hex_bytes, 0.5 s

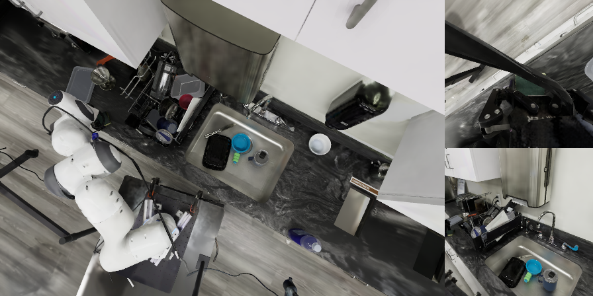R -696 1198 357, 0 100 0, -43 0 90, 88. Camera 1346, 0 99 16, 100 0 0

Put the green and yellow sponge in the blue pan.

80481380C7FB7FD7FF73C
